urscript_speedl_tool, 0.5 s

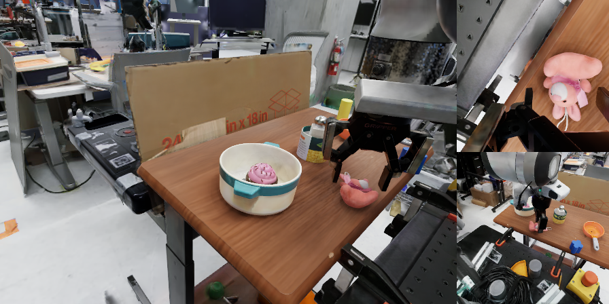R 229 237 357, 1 100 1, -97 1 24, 70. Camera 264, 3 48 88, 100 -6 0

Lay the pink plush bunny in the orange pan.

speedl(in_tool([0.000, -0.001, 0.000, 0.00, 0.00, 0.00]), a=5)
rq_move(54)
